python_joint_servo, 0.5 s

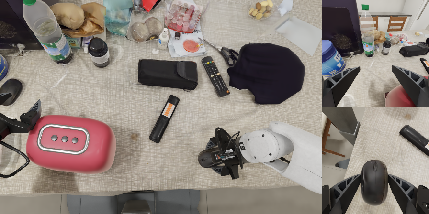R joints 5 -6 -51 -119 9 10 42, 215 -254 58, -6 33 -94, 97 23 2, 58. L joints 115 -84 -125 -133 8 49 -56, 363 302 211, 79 -24 -57, -27 -96 3, 90. Camera 154 0 847, 29 -10 -95, -3 -99 10
right.servo_j([0.090, -0.101, -0.886, -2.082, 0.150, 0.172, 0.736])
right.gripper.move(0.058)
left.servo_j([2.008, -1.463, -2.178, -2.327, 0.147, 0.855, -0.981])
left.gripper.move(0.090)

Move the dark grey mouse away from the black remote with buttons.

right.servo_j([-0.016, -0.162, -0.956, -2.036, 0.140, 0.144, 0.577])
right.gripper.move(0.085)
